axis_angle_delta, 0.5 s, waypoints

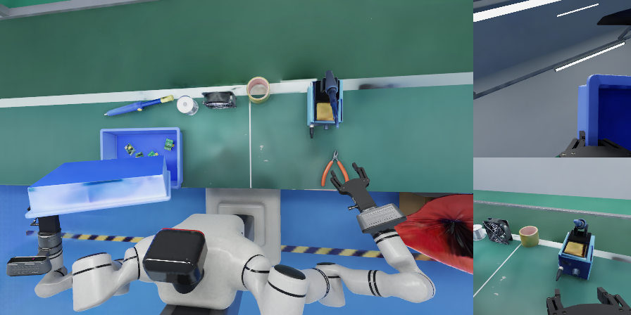R 230 -427 181, 75 29 -60, 36 -93 0, 62. L 188 445 380, 95 -23 23, -11 -90 -43, 5. Camera 294 -203 933, -2 16 -99, -1 -99 -16

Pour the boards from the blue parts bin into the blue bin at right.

left position: 6.3 -2.5 -2.9; rotation: -0.24 0.91 -0.33 21.4; gripper: 0.0
